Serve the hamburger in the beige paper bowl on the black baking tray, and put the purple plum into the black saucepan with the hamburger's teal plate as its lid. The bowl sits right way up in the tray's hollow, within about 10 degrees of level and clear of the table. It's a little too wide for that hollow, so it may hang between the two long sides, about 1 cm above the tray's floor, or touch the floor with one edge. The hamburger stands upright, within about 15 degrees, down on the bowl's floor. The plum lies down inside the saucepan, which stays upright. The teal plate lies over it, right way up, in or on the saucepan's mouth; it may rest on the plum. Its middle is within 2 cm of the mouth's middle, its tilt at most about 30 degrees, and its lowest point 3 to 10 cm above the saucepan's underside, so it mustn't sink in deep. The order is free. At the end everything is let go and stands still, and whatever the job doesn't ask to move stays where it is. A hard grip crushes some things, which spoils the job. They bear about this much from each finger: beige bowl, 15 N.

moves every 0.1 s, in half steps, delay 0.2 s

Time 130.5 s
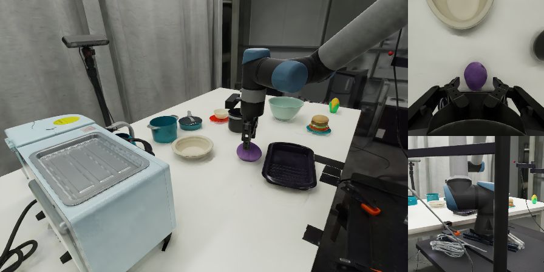C527 R538596416500600500539500592085

R500518496500500500460
R500514496500500500460
R500508496500500500460
R500506494
R500504494500500500460
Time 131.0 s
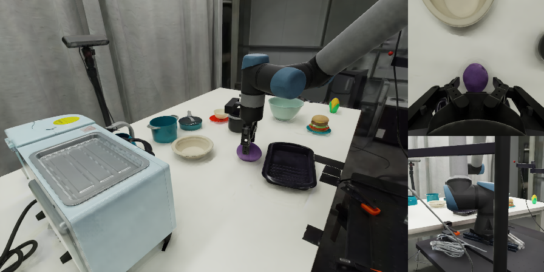C527 R538599416500600500539500592081

R500504494500500500460
R500504494500500500460
R500502496500500500460
R501500498500500500460
hold
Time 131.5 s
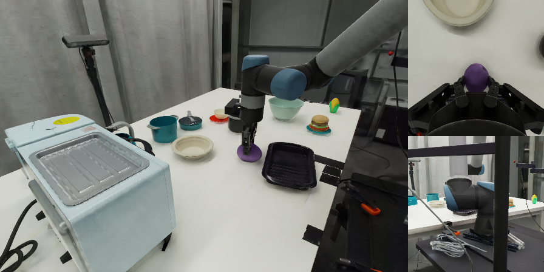C527 R538599416500600500539500592055

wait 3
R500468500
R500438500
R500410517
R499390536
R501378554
